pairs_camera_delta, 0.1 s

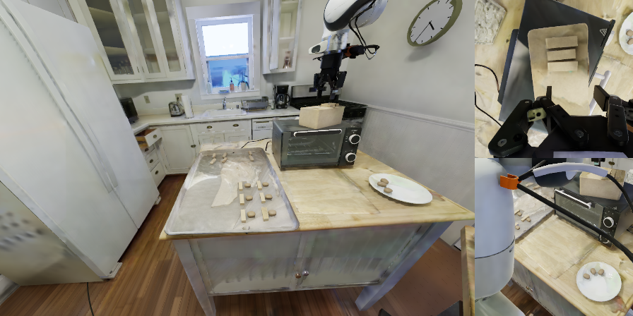R 399 -277 664, 12 87 48, 31 43 -85, 66. Camera 428, -7 -88 -47

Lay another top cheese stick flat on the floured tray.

position x=+9 y=-7 z=+12 rotation rx=-1.6 ry=-2.6 rz=+1.6 grip=+1
